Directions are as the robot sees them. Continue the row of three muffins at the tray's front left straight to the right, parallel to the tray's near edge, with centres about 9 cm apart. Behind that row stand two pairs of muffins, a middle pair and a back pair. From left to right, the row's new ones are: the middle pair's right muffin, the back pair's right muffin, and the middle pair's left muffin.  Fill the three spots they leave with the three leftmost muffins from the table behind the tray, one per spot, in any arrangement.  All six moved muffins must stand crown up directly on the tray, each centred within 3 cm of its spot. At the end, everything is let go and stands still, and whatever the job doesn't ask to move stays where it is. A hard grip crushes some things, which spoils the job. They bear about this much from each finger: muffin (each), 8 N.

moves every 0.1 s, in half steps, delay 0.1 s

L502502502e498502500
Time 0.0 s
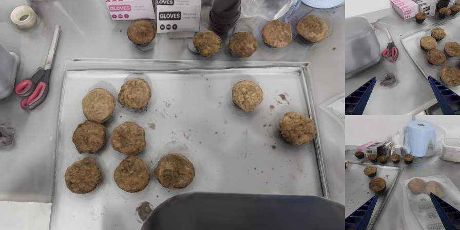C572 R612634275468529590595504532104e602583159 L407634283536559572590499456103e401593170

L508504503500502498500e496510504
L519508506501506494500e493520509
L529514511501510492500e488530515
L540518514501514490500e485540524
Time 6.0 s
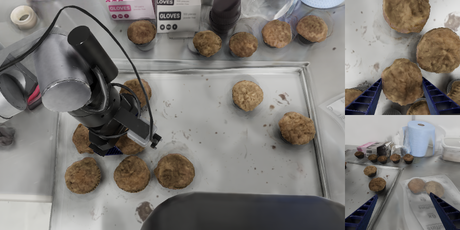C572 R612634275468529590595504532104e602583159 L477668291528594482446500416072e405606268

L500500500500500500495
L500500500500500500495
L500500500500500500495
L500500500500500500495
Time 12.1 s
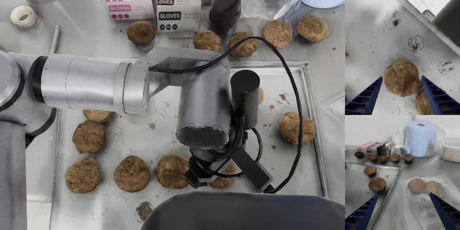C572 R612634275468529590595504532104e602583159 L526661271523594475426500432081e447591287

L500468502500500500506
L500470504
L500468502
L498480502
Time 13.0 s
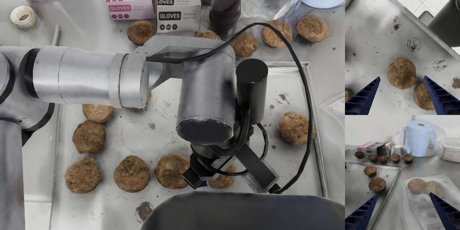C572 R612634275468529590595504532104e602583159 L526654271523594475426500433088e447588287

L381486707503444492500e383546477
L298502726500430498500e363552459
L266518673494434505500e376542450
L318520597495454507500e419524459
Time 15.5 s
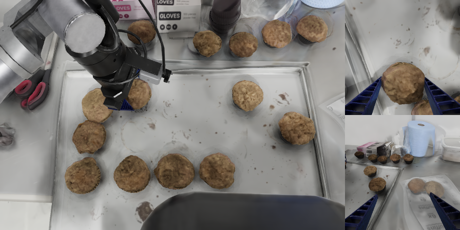C572 R612634275468529590595504532104e602583159 L480667319533594490470500405078e417605277

L500500500500500500495
L500500500500500500495
L500500500500500500495
L500500500500500500495
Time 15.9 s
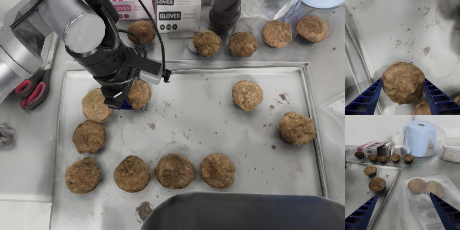C572 R612634275468529590595504532104e602583159 L480667319533594490470500405074e417605277

L500500500500500500495
L500500500500500500509
L500488500
L500476500
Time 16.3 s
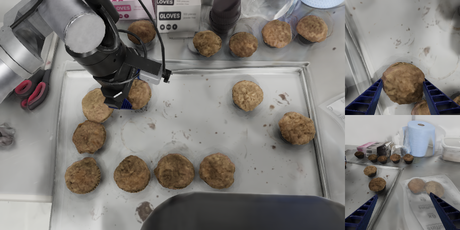C572 R612634275468529590595504532104e602583159 L480667319533594490470500405073e417604277

L500468502
L498466502
L498468502
L500468504
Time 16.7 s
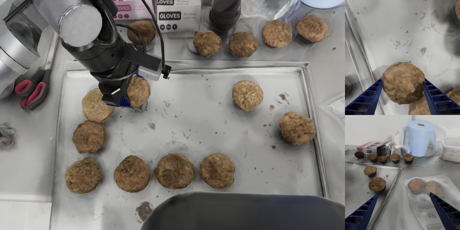C572 R612634275468529590595504532104e602583159 L480662318533594489470499405073e417602277

L500466502
L500478502e498476502
L498492504e496482500
L498498502
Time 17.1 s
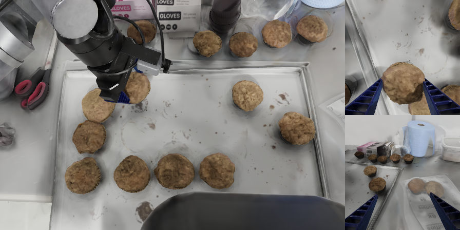C572 R612634275468529590595504532104e602583159 L480657318533594489470500405073e417599278

hold
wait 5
L520498498e511500505
L575494485500504496500e536498520
L647488461501510494500e573494536
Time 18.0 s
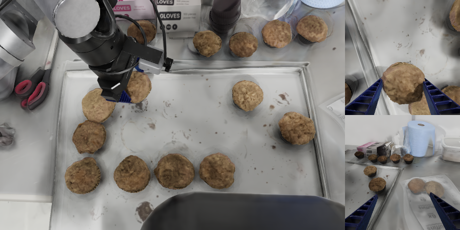C572 R612634275468529590595504532104e602583159 L483657318533594490471500404073e419598279

L695482430501514494500e605486542
L712482397502516496500e629478540
L702488368500518500500e642470528
L674498349500520504500e642466512
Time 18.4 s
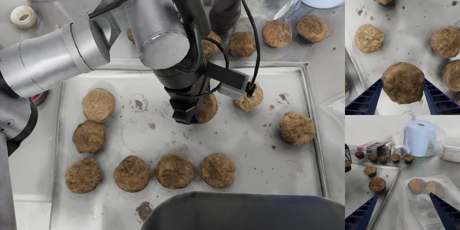C572 R612634275468529590595504532104e602583159 L523653302536592487464501407073e440595286

L632508352503518508500e627468500
L587514375503514508500e598474491
L546512424503508506500e557484491
L515506472e522492496
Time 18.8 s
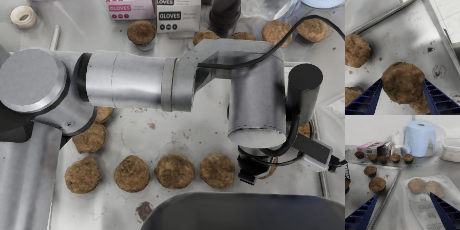C572 R612634275468529590595504532104e602583159 L547655275531594484455500411073e462589287

L504502496
hold
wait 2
L500514498
L500526500
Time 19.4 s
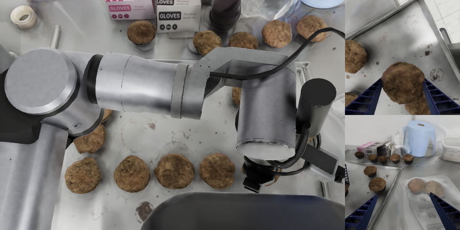C572 R612634275468529590595504532104e602583159 L548655273530594484454500411073e465588286

L500520498
L500518498
L502524500
L500532498
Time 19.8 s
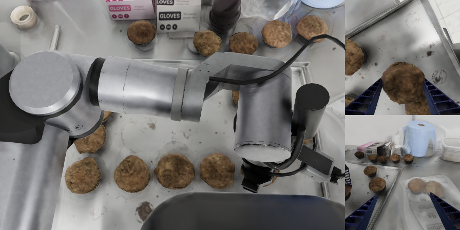C572 R612634275468529590595504532104e602583159 L549659273530594484455500411073e465590286

L500532498
L500528500
L500526498
L500518500
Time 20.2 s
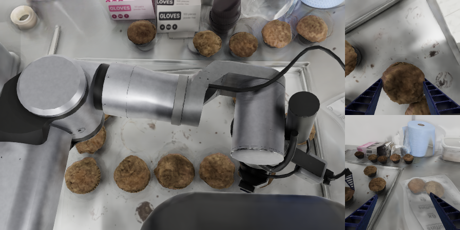C572 R612634275468529590595504532104e602583159 L549665273530594484454500411073e465593286

L500512498
L502506500500502498516
L500504500500502500516
L498502500500500500509
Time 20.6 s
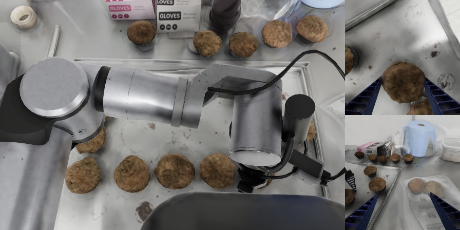C572 R612634275468529590595504532104e602583159 L549667273530594484454500411083e465595286

hold
hold
hold
L500488502
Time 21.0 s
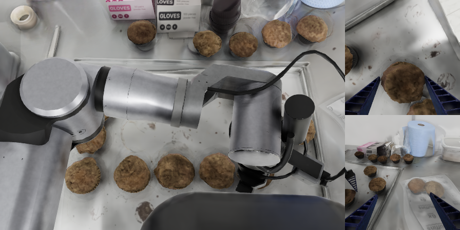C572 R612634275468529590595504532104e602583159 L549667273530594484454500411088e465595286

L500476502
L500468500
L500470500e500472500
L500482498e502478500
